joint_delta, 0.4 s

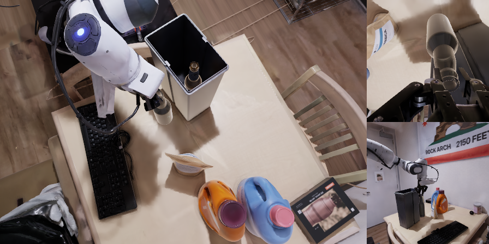R joints -29 8 27 -106 13 115 -87, 611 22 312, 7 25 -97, -98 20 -2, 28. Camera 897 -20 1023, -25 11 -96, 42 91 -1

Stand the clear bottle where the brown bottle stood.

R509531497450489580485473
